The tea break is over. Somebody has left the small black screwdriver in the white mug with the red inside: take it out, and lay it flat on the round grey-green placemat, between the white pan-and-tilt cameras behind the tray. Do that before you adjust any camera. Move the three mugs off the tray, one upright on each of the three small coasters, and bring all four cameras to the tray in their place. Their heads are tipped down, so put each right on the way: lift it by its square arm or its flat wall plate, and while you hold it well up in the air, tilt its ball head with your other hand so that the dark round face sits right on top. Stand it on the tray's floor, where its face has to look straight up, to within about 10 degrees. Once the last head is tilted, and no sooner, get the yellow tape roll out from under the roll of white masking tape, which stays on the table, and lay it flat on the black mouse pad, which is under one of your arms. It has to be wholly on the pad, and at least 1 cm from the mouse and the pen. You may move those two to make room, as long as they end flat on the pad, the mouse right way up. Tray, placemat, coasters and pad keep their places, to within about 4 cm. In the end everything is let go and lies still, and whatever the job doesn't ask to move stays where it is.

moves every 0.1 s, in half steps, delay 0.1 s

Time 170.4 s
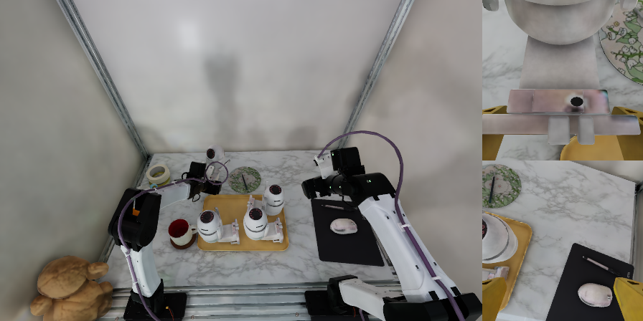C545 R565642361498577563596484523093 L456693403515575564595507470088

R494488515499490488500 L545364523534518496490
R497492508499492490500 L530370521532514494490
R490486517498486486500 L545364521534520498490
R490486517500488486500 L541364524534518496490
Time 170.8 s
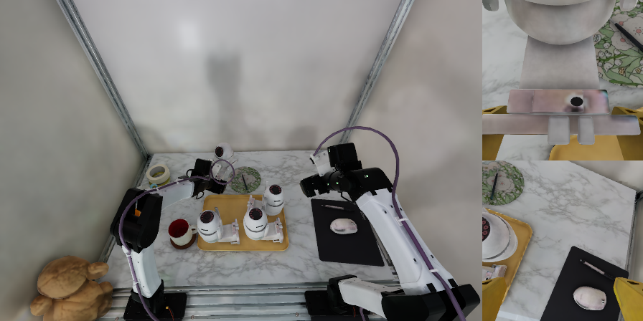C545 R564641362498578563594480528093 L462689403519574564591511461088

R485482524498484482500 L561350527538526498490
R492488517498488486500 L553362524536522494490
R494486517499490488500 L543374521531518492490
R490486519498486484500 L553376520532524496490
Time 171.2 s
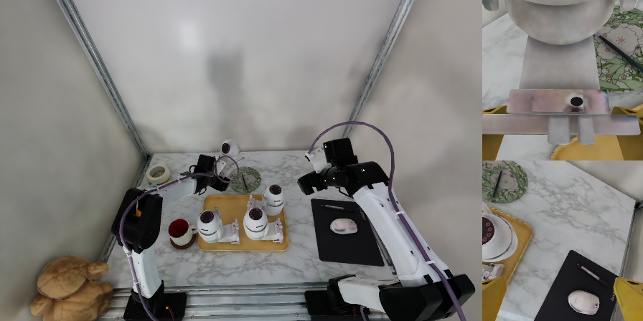C545 R562639365498578562590475535093 L468683405522572566586517452088

R483480526498480480500 L569370521534532500490
R483484524498482482500 L565374521534530498490
R483486524498480480500 L579378521534536498490
R482486522495478476500 L578394517530538503490
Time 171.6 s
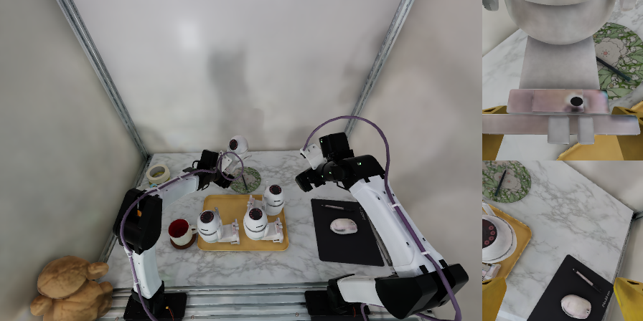C545 R559636367497579562586470542093 L475676406527569567578524443088

R477480531497474474500 L584400517531542507490
R475482533497470472500 L592408516531548509490
R477486531495470472500 L596416509529550511490
R477488529495470470500 L593422506529550511490
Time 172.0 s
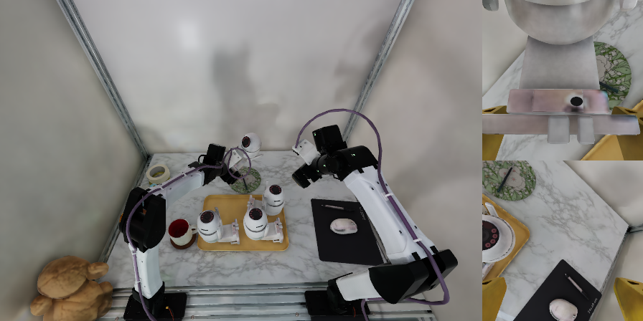C545 R556633372497579561576462552093 L485669408534567566564535431088

R475488529495470470500 L591426502529550509490
R475492527495470470500 L588426498529550509490
R475494529493470471500 L586428496529550509490
R477496527493470471500 L586428494529550507490
